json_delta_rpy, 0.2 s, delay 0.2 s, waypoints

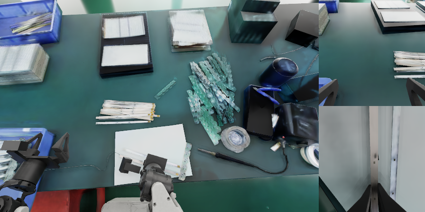R 365 -84 22, 25 11 -96, 94 -28 21, 8. L 451 234 134, 94 -3 -35, -3 -100 3, 89. Camera 333 -113 624, 42 0 -91, 0 -100 0

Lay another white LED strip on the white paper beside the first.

{"right": {"position": {"x": -0.7, "y": 0.2, "z": -2.0}, "rotation": {"roll": -0.3, "pitch": -0.1, "yaw": -0.3}, "grip": 0.04}, "left": {"position": {"x": 0.0, "y": 2.0, "z": -1.8}}}
